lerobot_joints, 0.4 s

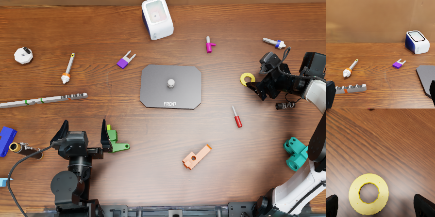R joints -20 115 65 -16 -41 -58, 435 -284 40, 52 51 -68, 72 -69 4, 78. L joints 4 1 2 -6 4 0, 244 248 178, 100 -1 -9, -1 -100 -1, 98. Camera 49 44 896, 31 -1 -95, -2 -100 0
{"right_j1.pos": -20.0, "right_j2.pos": 115.2, "right_j3.pos": 65.4, "right_j4.pos": -16.3, "right_j5.pos": -41.4, "right_j6.pos": -58.2, "right_grip.pos": 79, "left_j1.pos": 3.9, "left_j2.pos": 1.4, "left_j3.pos": 1.7, "left_j4.pos": -5.7, "left_j5.pos": 4.1, "left_j6.pos": 0.0, "left_grip.pos": 99}

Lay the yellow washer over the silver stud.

{"right_j1.pos": -17.6, "right_j2.pos": 117.5, "right_j3.pos": 63.5, "right_j4.pos": -12.2, "right_j5.pos": -39.0, "right_j6.pos": -54.3, "right_grip.pos": 79, "left_j1.pos": 3.9, "left_j2.pos": 1.4, "left_j3.pos": 1.7, "left_j4.pos": -5.7, "left_j5.pos": 4.1, "left_j6.pos": 0.0, "left_grip.pos": 99}
